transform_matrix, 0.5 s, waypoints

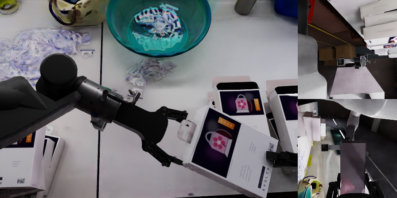R 209 -145 274, 15 95 28, -12 -26 96, 48. L 239 21 307, -39 -87 -29, 91 -41 1, 70. Camera 124 95 803, 38 -3 -92, -5 -100 1
right matrix: -0.981 -0.124 0.149 0.209 0.177 -0.264 0.948 -0.145 -0.079 0.957 0.281 0.274; gripper: 0.048
left matrix: 0.125 0.910 -0.395 0.239 0.258 -0.414 -0.873 0.021 -0.958 0.007 -0.287 0.307; gripper: 0.070

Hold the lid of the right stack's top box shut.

right matrix: -0.980 -0.125 0.156 0.208 0.185 -0.265 0.946 -0.145 -0.077 0.956 0.283 0.274; gripper: 0.006
left matrix: 0.126 0.907 -0.402 0.242 0.256 -0.421 -0.870 0.031 -0.959 0.007 -0.285 0.310
